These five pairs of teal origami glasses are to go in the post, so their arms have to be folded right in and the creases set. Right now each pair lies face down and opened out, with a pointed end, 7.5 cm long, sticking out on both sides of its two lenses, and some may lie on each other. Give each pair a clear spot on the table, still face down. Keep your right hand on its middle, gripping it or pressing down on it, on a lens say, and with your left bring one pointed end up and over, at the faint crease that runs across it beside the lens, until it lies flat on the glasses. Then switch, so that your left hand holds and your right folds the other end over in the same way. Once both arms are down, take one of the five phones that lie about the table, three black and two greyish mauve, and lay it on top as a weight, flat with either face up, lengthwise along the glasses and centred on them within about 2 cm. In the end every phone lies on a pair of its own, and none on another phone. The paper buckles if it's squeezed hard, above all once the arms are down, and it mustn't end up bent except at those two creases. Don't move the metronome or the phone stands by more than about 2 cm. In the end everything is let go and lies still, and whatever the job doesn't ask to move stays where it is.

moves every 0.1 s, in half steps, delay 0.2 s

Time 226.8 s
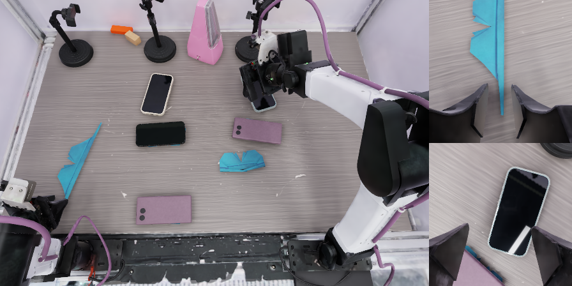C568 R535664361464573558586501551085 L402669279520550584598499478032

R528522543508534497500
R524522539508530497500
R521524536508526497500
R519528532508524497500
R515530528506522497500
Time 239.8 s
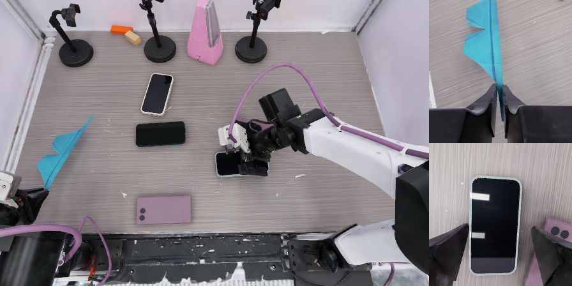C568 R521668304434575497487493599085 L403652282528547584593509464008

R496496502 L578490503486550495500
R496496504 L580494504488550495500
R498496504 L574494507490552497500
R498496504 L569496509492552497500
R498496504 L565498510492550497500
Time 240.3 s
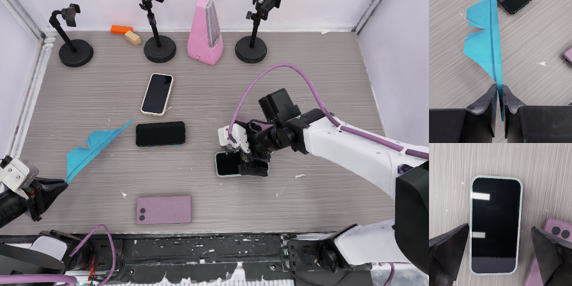C568 R521668304434575496487493599085 L419649285557548567575504434008

R498496504 L561500514492546499500
R480472502499498510482 L555510517494544501500
R460448502496494520482 L546516520496542502500
R460448500496494520487 L524514520498526502500
R438456496494490524473 L514520519500522502500
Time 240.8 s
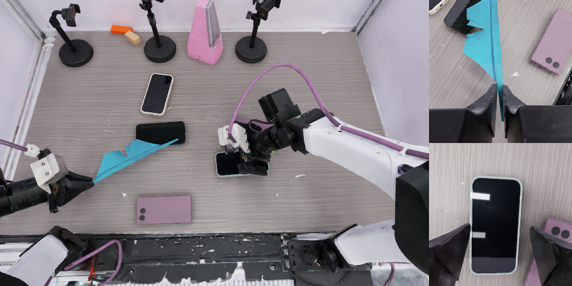C568 R520667305433574496487493599068 L434651285578549540547499412008

R423472487490490523474 L508524519504522504500
R407480483488488525481 L515532515502530502500
R396488490489490527477 L511552513504524504500
R394496496489492527478 L503568512507516507500
R393496502490494525485 L499582512509510507500
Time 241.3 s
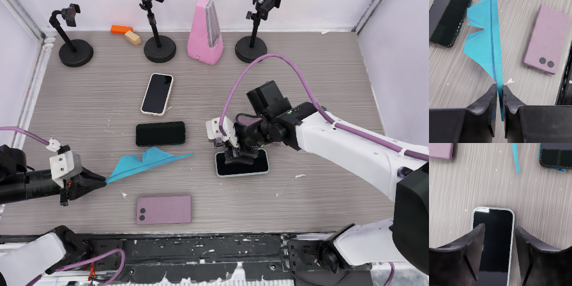C568 R507661303426566490482494598036 L439657286584547525532493406008

R389492505491494527478 L499576506507508507500
R387488507493494527479 L497562508507506507500
R389488505493494527488 L495548512509506509500
R391492504493494527500 L495538508509506507500
R391496504491492527500 L498532504506506505500
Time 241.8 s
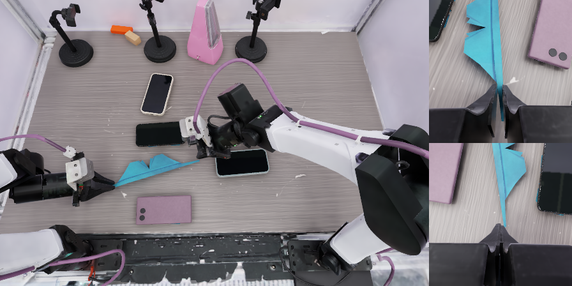C568 R489661302420557484479497598000 L439669287585547524530495405008

R393500504491492527500 L498526500504506502500
R395514504491492531500 L500520498502504500500
R405524503491490533500 L503518494498504500500
R416530500491490533500 L505514492
R438518502493492527500 L505510492498502500500
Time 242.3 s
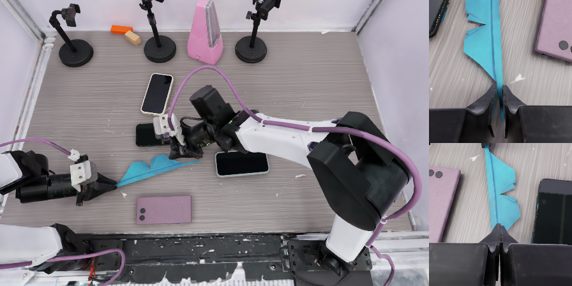C568 R471665302414546479476501597000 L439673287585547523528496404008

R455512504498494526500 L503508492
R469508505502494522500 L503506494
R477512506502494520500 L503504494
R486524501505494513500 L503504494
R492526497507494509500 L503504494
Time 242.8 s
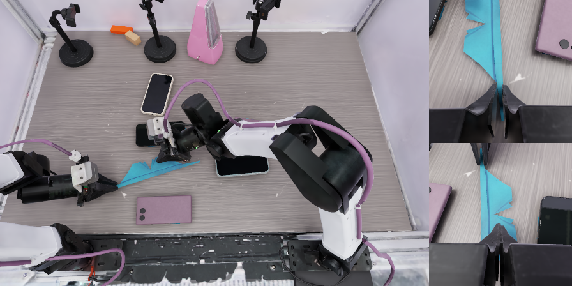C568 R463670302410536476475502597000 L439674287585547523528496404008

R498524496505496507500 L503504494
R501526494504496504500 L503504494
R503532490
R505538488
R507540487498496498500
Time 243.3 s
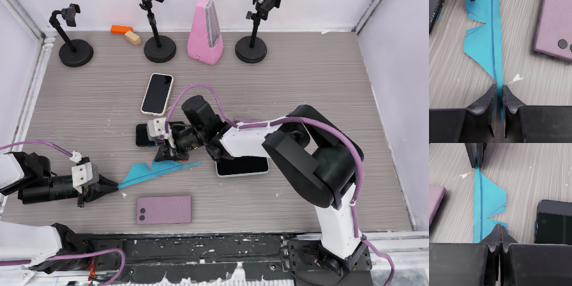C568 R462671303409534476474499597000 L439674287586546523528495404008

R507540487
R507534487
R507532487
R507526487
R507526487
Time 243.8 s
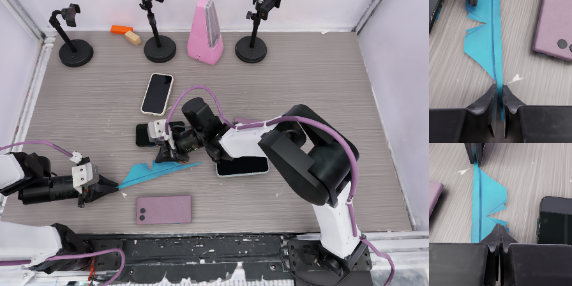C568 R462673303409535476474500597000 L439674287586546523528495404008

R507526487
R507526489
R507524489
R505518490
R507518491
R507516493
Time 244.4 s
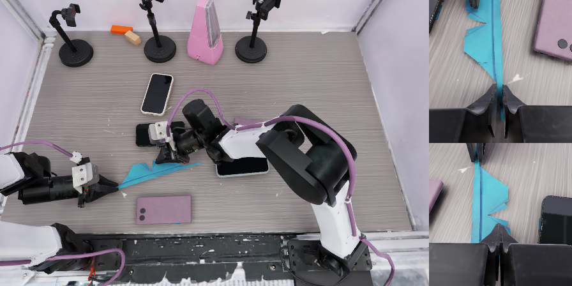C568 R462674303409533475473498596000 L439674287586546523528496404008

R507516493494500495500
R507516493495500493500
R507516493495500493500
R507514493495500493500
R507514493495500493500
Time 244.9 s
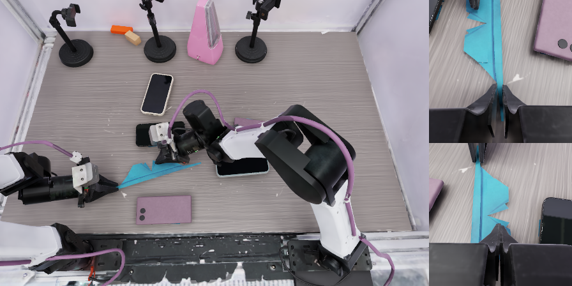C568 R462675302409533475472497596000 L439674287586547523528496404008

R507514495495500493500
R507514495495500493500
R505512494494500495500
R505512494494500495500
R505512494494500495500
R505512494494500495500
R505512494494500495500
R504512496494500495500
R504510496494500495500
R504512496494500495500
R504510496494500495500
R504510496494500495500
R504512496494500495500 L494496501496498516500
R504512496494500495500 L488492501493496531500
R504512496494502495500 L490488503490494545500
R506512499497502494500 L489488505487490551500
R506512501497504494500 L491490511483484551500
R506512501497504494500 L490488517483480551500
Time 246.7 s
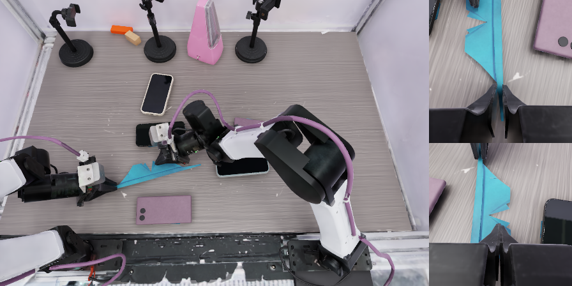C568 R462675302409532473471497596000 L439672287576561521526501403008

R506512501497504494500 L492488519483480551500
R506510501497504494500 L494484522485478549500
R506512501497504494500 L498484518483480547500
R506512501497504494500 L501486512484482545500
R506510501497504494500 L499486512489482531500
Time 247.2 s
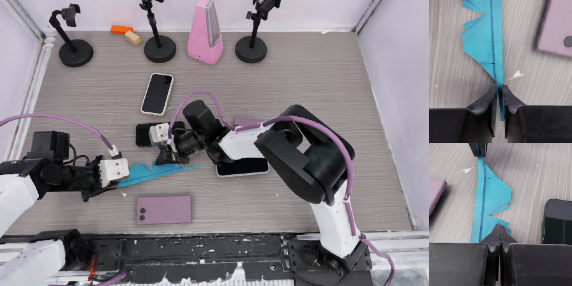C568 R462675302409532473471497596000 L441671287553583516526501403008

R506512501497504494500 L495488512494482520500
R506512501497504494500 L493488509497484508529
R506512501497504494500 L495490510498488504529
R506512503497504494500 L499488512500492500523
R506512501497504494500 L504486516504494498500
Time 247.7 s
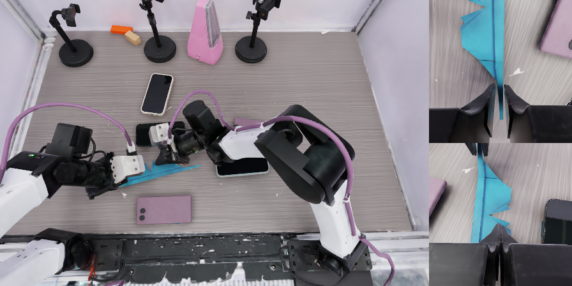C568 R462675302409532473471497596000 L440672286539591512531499405035

R506512503497504494500 L486486503503484486500
R506512503497504494500 L463490484500474478500
R506512503497504494500 L444494475499466472500
R506510503499504494500 L447500465499472470500
R506510503499504494500 L468510459497486470500
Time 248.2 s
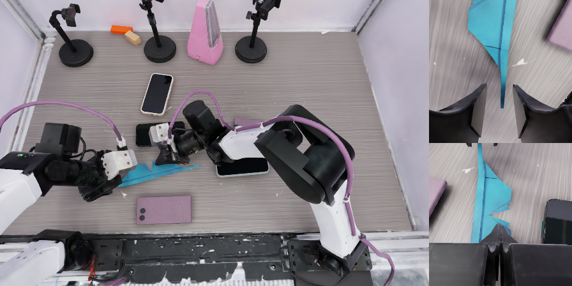C568 R462675302409532473471498596000 L432669288539590520548499412036

R506512503499504494500 L486510462497486468500
R506510503499504494500 L497510470499484466500
R506510503499504494500 L510508483500476462500
R504510502499504494500 L518506496502472460500
R504510502498504496500 L528504501502468460482
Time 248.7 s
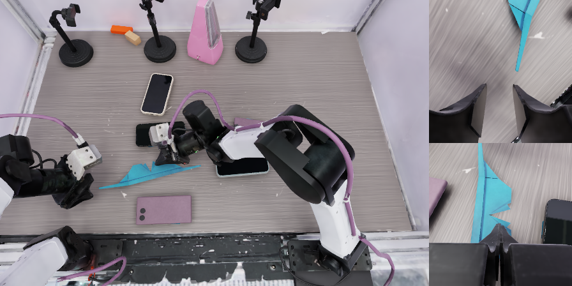C568 R462675301409532473470498595000 L422670284545585528566490425036

R504510502498504496500 L530504501502464460482
R504510502498504496500 L530504503504458460469
R504510502498504496500 L528504505504456460481
R504510502498504496500 L529504509505462466490
R504510502498504496500 L533502513507470471500
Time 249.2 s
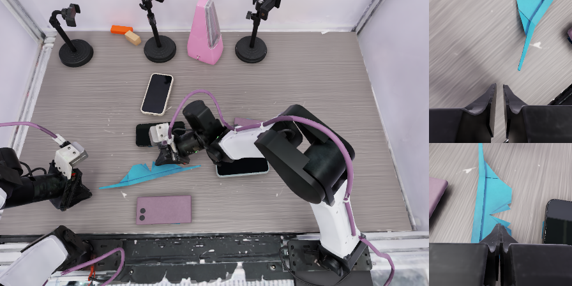C568 R462675301409532472470498595000 L423671283551577537579475444000

R504510502498504496500 L535502515508476475500
R504510502498504496500 L535502513508478477500
R504510502498504496500 L533502513508480479500
R504510502498504496500 L529500511510488483500
R504510502498504496500 L525498510509496487500
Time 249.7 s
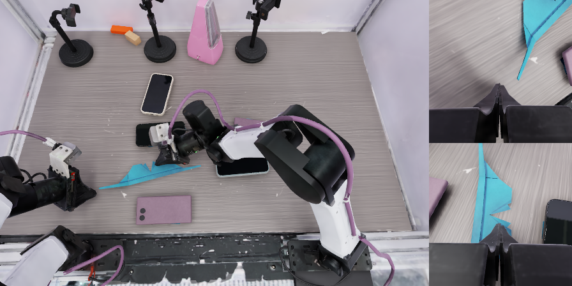C568 R462675301409532472470498595000 L425672284550573546585467460000

R504510502498504496500 L521498508509500489500
R504510502498504496500 L522498506509502489500
R504510502498504496500 L522500504509504489500
R504510502498504496500 L522500502509504491500
R504510502498504496500 L518500502507504493500
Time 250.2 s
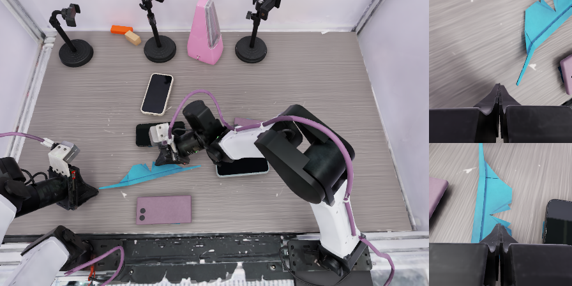C568 R462675301409532472470498595000 L426672285550571549586465463000

R504510502498504496500 L512496503507504495500
R504510502498504496500 L506496505
R504510502498504496500
R504510502498504496500
R504510502498504496500
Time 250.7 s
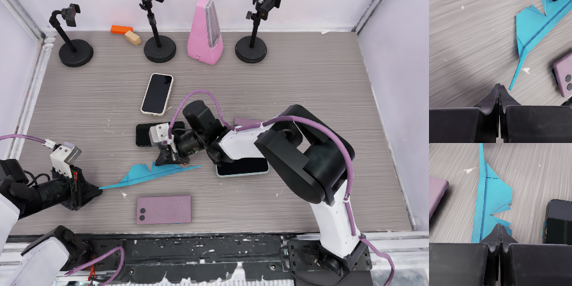C568 R462675301409532472470498595000 L428672285554567551584463460000

R504510502498504496500 L498504496
R504510502498504496500 L498504498
R504510502498504496500 L498504498
R504510502498504496500
R504510504498504496500
R504510504498504496500
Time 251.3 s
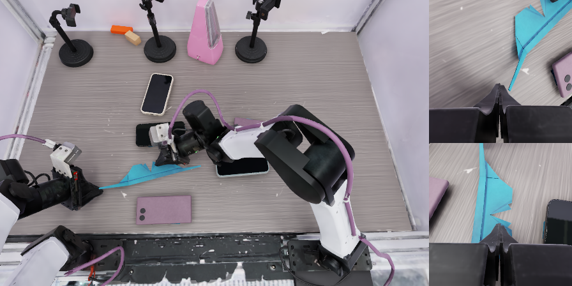C568 R462675301409532472470498595000 L428672285554567550584462460000

R504510504498504496500
R504510504498504496500 L510490505498496502500
R504510504498504496500 L523480510496494502500
R504510504498504496500 L527468517498492502500
R504510504498504496500 L522462520498490504500
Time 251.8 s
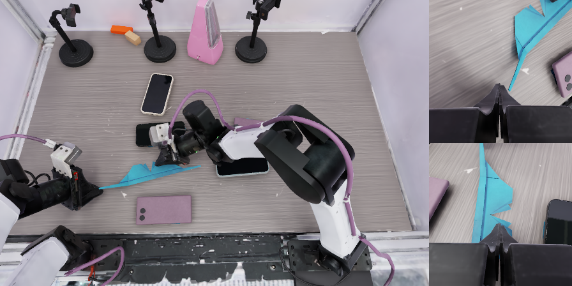C568 R462675301409532472470498595000 L430671286555567550583463458000

R504510504498506496500 L524478518494484501500
R504510504498506496500 L534492521494484501500
R504510504498506496500 L539498530496484504500
R504510504500506496500 L541504534498482502500
R504510504500506496500 L537510538498482502500
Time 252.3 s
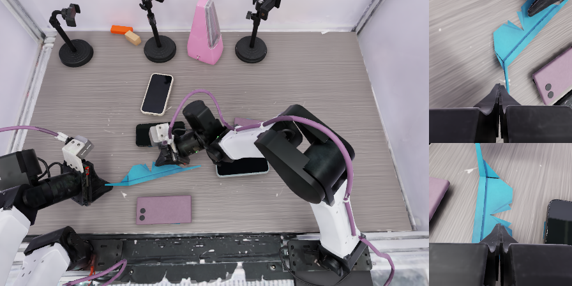C568 R462675301410532472470499595000 L439667287556567548582464455000

R504510504500506496500 L536510542502480502500
R504510504500506496500 L530516543504482504500
R504510504500506496500 L524518542506484505500
R504510504500506496500 L510520541506484505500
R504510504500506496500 L502518540508484503500
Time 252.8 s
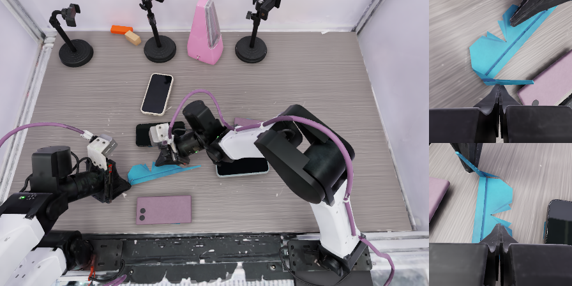C568 R462675301410532472470499595000 L449672289556569545581462456000

R504510504500506496500 L495512536510486503500
R504510504500506496500 L493506535512488503500
R504510504500506496500 L493502531512490503500
R504510504500506496500 L491504531512490505500
R504510504500506496500 L492476541526490504500
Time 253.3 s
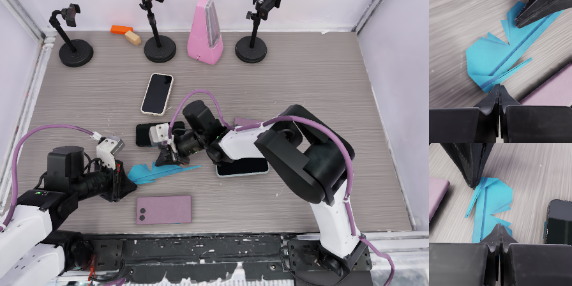C568 R462675301410532472470499595000 L450676289556570544582460460000

R504510504500506496500 L491450549540490502500
R504510504500506496500 L496452562538490504500
R504510504500504496500 L501458572532490503500
R504510504500504496500 L506492565510492505500
R504510504500506496500 L508510561497492506500
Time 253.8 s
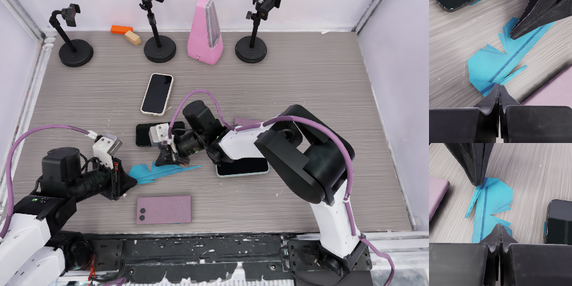C568 R462675301410532472470499595000 L451671293557563553582465455000

R504510504500506496500 L504502561502490504500
R504510504500504496500 L500504544502490504500
R504510504500504496500 L491506527501490506500
R504510504500506496500 L488512519501490510500
R504510504500506496500 L486514517499490510500
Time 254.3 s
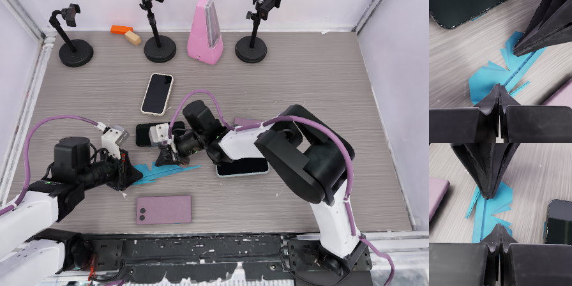C568 R462675301410532472470499595000 L453675297558566548581460457000

R504510504500506496500 L486516517499490510500
R491482513506502505500 L486510517501490510500
R480456520511500513500 L484506519503490510500
R478452522513500513500 L483506514503490512500
R474428524516502518500 L481510512501490512500
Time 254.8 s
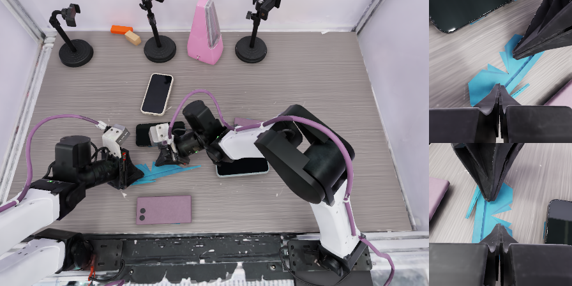C568 R462675301410532472470499595000 L454675298559565548580459456000

R473402528522502522500 L481510512501490512500
R488378525521504516514 L481510512501490512500
R502354522519504510512 L481510512501490512500
R500358522519502512511 L481510512501490512500
R489360529526500521500 L481510512501490512500
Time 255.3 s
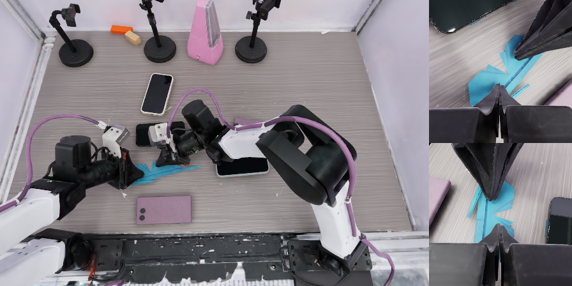C568 R464674300412537472471505596012 L454675298559565548580459456000

R507378529528502521520 L481510512501490512500
R530390527527502517520 L481510512501490512500
R548388525529502515514 L481510512501490512500
R548400527529502515500 L481510512501490512500
R539418534529502515500 L481510512501490512500
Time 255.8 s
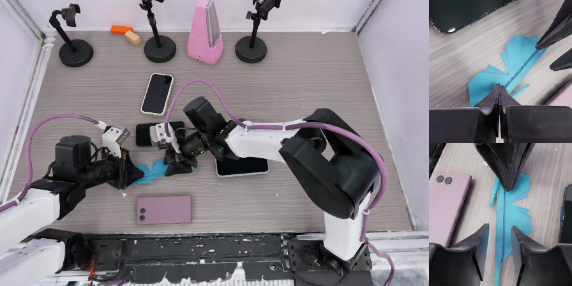C568 R472669295416545470472512595031 L454675298559565548580459456000

R529436533529502515500 L481510512501490512500
R517444534527500517500 L481510512501490512500
R509438537528500519500 L481510512501490512500
R490422545532500527500 L483510512501490512500
R479422550533500529500 L481510512501490512500
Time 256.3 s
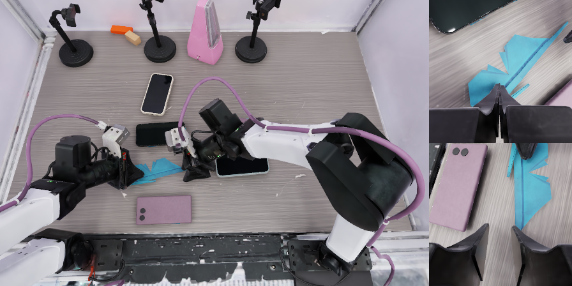C568 R484671292421553469474518595031 L454675298559565548580459456000

R473424552535500531500 L481510512501490512500
R471430553535500531500 L481510512501490512500
R469434551533500531500 L481510512501490512500
R467436555533500531500 L481510512501490512500
R464436557533500533500 L481510512501490512500
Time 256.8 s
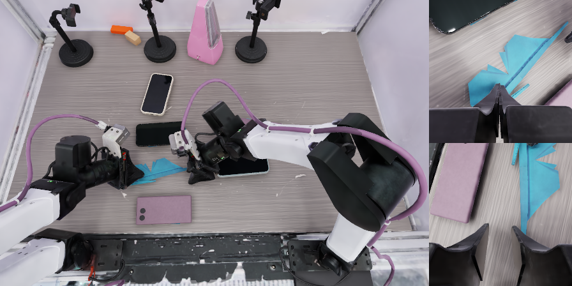C568 R486673291422555469474518595031 L454675298559565548580459456000

R464436557533500533500 L481510512501490512500
R462434557533500533500 L481510512501490512500
R462434557533500533500 L481510512501490512500
R462432559533500533500 L481510512501490512500
R462432559533500533500 L481510512501490512500
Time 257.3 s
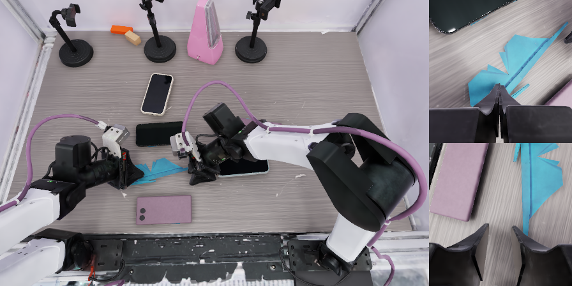C568 R486674291422555469474517595031 L454675298559565548580459456000

R462432557531500533500 L481510512501490512500
R463434555531500531500 L481510512501490512500
R464436545527500529500 L481510512501490512500
R465440535524498526500 L481510512501490512500
R469452527518498522500 L481510512501490512500
R478470518513498515500 L481510512501490512500
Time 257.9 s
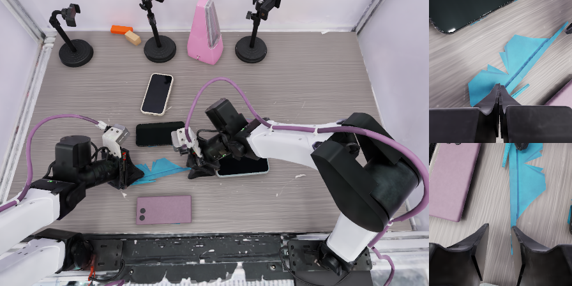C568 R484669296418551474474507596031 L454675298559565548580459456000

R485484513507498509500 L481510512501490512500
R489492507504500504500 L481510512501490512500
R493494505 L481510512501490512500
R496496504 L481510512501490512500
L481510512501490512500
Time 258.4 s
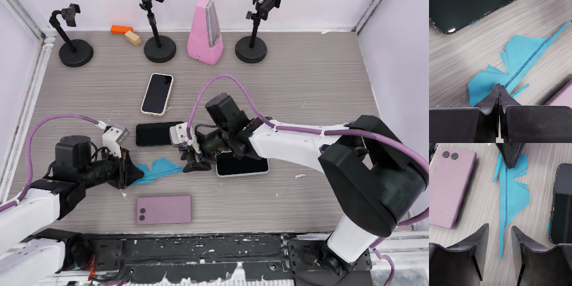C568 R482666298415547476473500596031 L454675298559565548580459456000

L481510512501490512500
R500504498 L481510512501490512500
R502504498 L481510512501490512500
R502504498 L481510512501490512500
R502504498 L481510512501490512500
R502504498 L481510512501490512500
R502504498 L481510512501490512500
R502504496 L481510512501490512500
R502524500502500496500 L481510512501490512500
R500538502505500492500 L481510512501490512500
R500542502505500490500 L481510512499490512500
R504552504507500489500 L481510512501490512500
R503550506509500489500 L481510512501490512500
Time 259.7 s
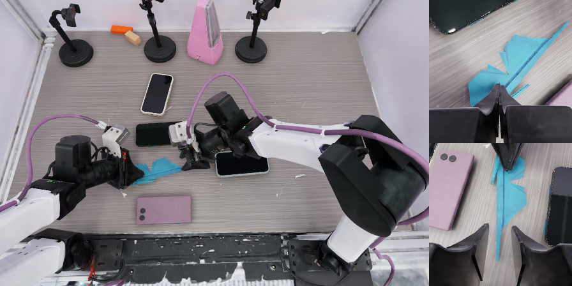C568 R481666299415548477473500596031 L454675298559565548580459456000

R501546506509500491500 L481510510501490512500
R501538506509500493500 L481510510501490512500
R500538502507500493500 L481510510499490512500
R500536500505500492500 L481510510501490512500
R500534500505500494500 L481510510501490512500
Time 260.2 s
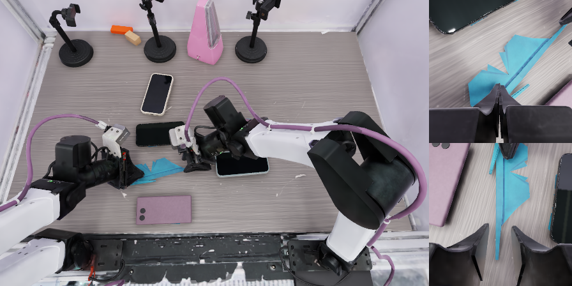C568 R482671299417551477473500596031 L454675298559565548580459456000

R500536498503498492500 L481510510501490512500
R500538498503498492500 L481510510499490512500
R500534498503498494500 L481510510499490512500
R500530498503500494500 L481510510501490512500
R500522498505500494500 L481510510501490512500
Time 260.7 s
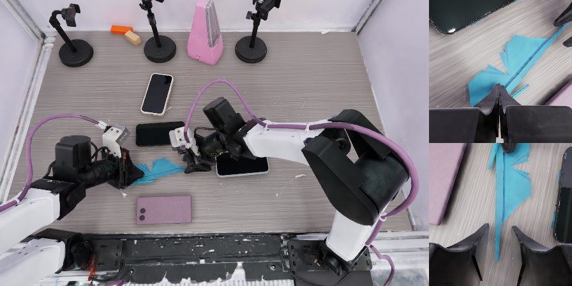C568 R483674299418552476473502596031 L454675298559565548580459456000

R500520498504500496500 L481510510501490512500
R500520498504500496500 L481510510499490512500
R500520498504500496500 L481510510499490512500
R500520498 L481510510499490512500
R502518496 L481510510501490512500
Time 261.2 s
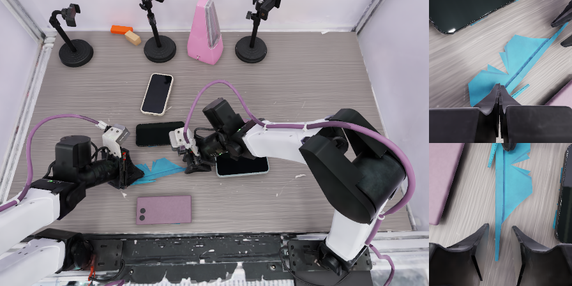C568 R482674299418552477474501596031 L454675298559565548580459456000

R504512496 L481510510501490512500
R504506496 L481510510499490512500
R505506494 L481510510499490512500
R505506494 L481510510499490512500
R505506494 L481510510501490512500
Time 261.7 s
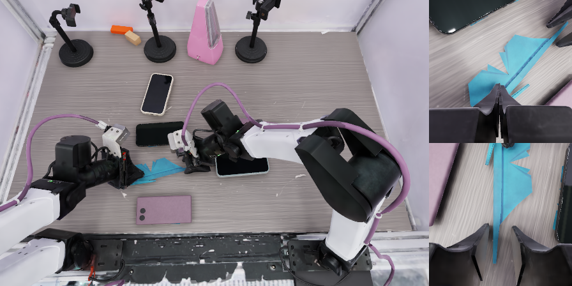C568 R482676300418554478474499596031 L454675298559565548580459456000

R505506492 L481510510501490512500
R507506493 L481510510499490512500
R507504493 L481510510499490512500
R507504493 L481510510499490512500
R507504493 L481510510499490512500
